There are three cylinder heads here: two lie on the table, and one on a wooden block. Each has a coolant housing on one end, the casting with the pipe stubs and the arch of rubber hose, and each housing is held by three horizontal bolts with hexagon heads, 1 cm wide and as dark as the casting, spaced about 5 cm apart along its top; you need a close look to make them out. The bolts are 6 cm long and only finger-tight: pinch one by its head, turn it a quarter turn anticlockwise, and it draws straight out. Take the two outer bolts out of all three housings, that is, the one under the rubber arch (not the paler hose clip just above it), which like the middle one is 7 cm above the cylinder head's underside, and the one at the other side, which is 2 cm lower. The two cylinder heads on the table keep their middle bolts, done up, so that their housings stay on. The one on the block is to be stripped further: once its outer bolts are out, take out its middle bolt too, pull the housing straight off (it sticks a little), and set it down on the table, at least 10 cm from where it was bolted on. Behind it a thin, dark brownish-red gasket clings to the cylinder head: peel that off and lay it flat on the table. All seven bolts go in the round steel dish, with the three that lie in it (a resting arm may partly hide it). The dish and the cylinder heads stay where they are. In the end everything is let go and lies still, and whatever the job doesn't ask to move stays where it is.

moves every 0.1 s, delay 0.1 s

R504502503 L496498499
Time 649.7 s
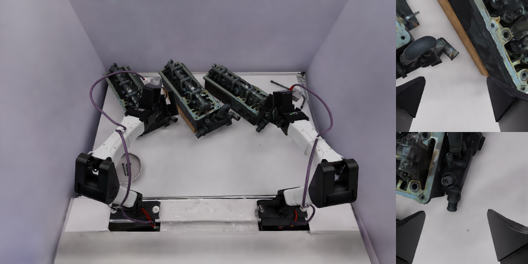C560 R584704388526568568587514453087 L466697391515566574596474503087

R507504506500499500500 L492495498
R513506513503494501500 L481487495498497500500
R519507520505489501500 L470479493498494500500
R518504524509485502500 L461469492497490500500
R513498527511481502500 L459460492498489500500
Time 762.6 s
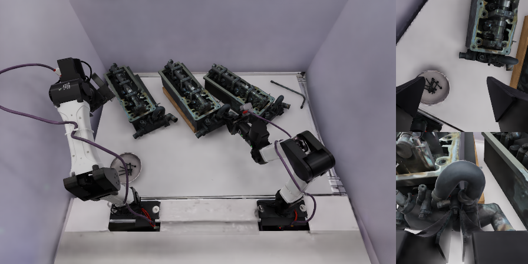C560 R530709391443506582582511556011 L408664373474580554575481564087

R497501498518499472490
R497501498519499471491
R497502498519499471491
R497502498519499471491
R497502498519498472491
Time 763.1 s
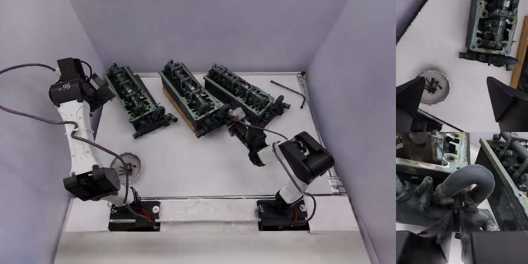C560 R529709390444506583580475555010 L408664373474580554575481564087

R498502499519498473491
R498503498518498473491
R498503498518498473491
R498503498518499473491
R498503498519498473491
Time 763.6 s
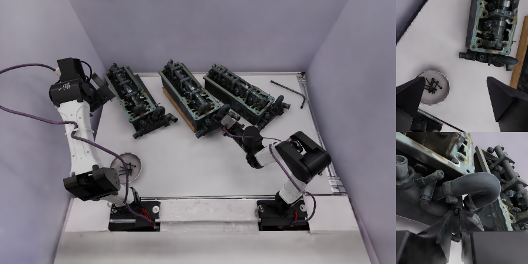C560 R529709389444507583566442549010 L408664373474580554575481564087

R498503498519498473491
R498503498519498473491
R499503498518498473491
R499504498518498473491
R499504498517498473491
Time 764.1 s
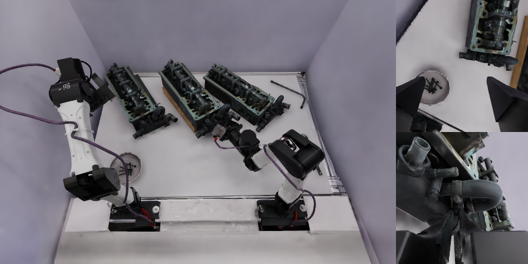C560 R528710389445506583543416534010 L408664373474580554575481564087

R499504498518498474491
R499504499515498478491
R499503499512498482491
R499503499507498488491
R498503499504498492491
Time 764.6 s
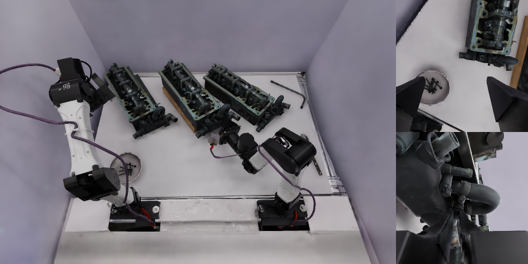C560 R528711389446505584519404518010 L408664373474580554575481564087

R498502499502498496491
R497502499501498498491
R497502499
R497502499
R497502499
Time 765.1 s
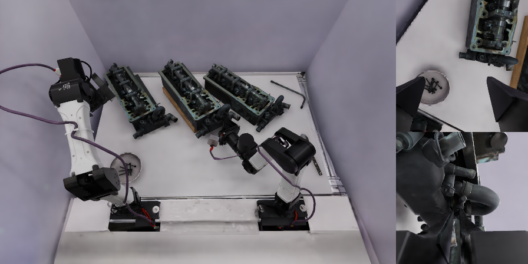C560 R528711389445506584514402516010 L408664373474580554575481564087

R497502499
R497502499
R498502499
R498502499
R497502499
R497502499
R498501497
R500499494
R504498489
R508498484
R512497479497499503491
R514497476495499507491
R514496476491499513491
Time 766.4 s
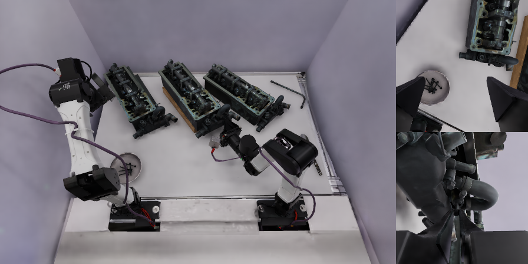C560 R530711386445507583513402516010 L408664373474580554575481564087

R514496478488500518491
R513496478487500521491
R513496478486500523491
R512496478487500522491
R512497479488500520491
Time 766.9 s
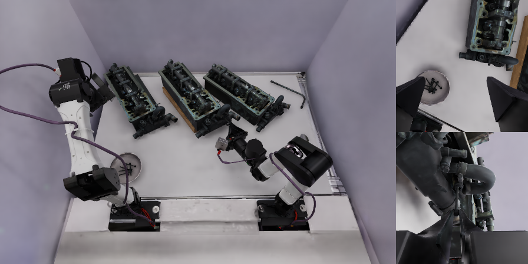C560 R535710379445507583529408527010 L408664373474580554575481564087

R505498477490499515491
R498501474492498510491
R487508468490497505491
R479514463489497503491
R474517462487497502491
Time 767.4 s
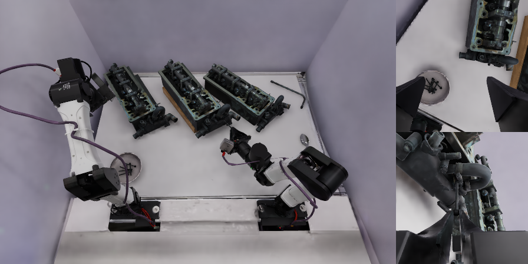C560 R533707372442506581540416535010 L408664373474580554575481564087

R476520464487499501491
R483519471488501500491
R480514474488501501491
R475509477488500503491
R467504476487499504491
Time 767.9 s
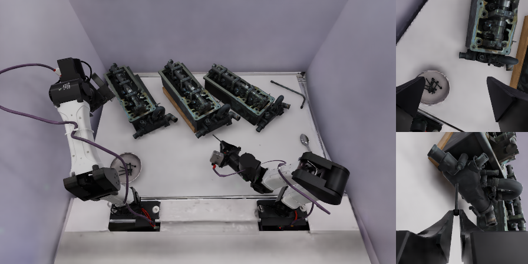C560 R522714359437519575535420549010 L408664373474580554575481564087

R475502482490499504491
R474505485488498504491
R472507487486497504491
R461507485484495504491
R467506486486495504491
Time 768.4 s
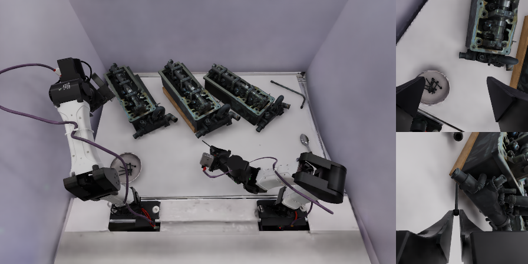C560 R510714353433525570535428559010 L408664373474580554575481564087

R465506487486494504491
R464508488486493503491
R454505488485492504491
R461503488487493504491
R461502487487493504491
